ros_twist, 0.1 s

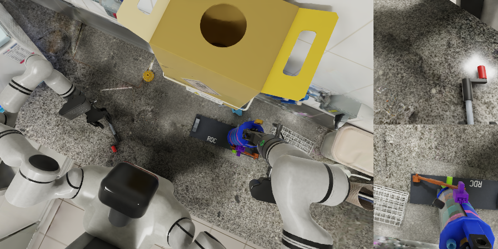R 334 -248 317, 27 4 -96, -21 98 -1, 34. L 169 273 52, -28 -47 -83, -79 61 -8, 34. Camera 216 -84 933, 10 4 -99, 41 -91 0

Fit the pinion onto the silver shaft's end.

right_twist: {linear: {x: -0.002, y: 0.001, z: -0.004}, angular: {x: -0.02, y: 0.02, z: -0.33}}
right_gripper: {position: 0.000}
left_twist: {linear: {x: 0.000, y: 0.000, z: 0.000}, angular: {x: 0.00, y: 0.00, z: 0.00}}
left_gripper: {position: 0.034}
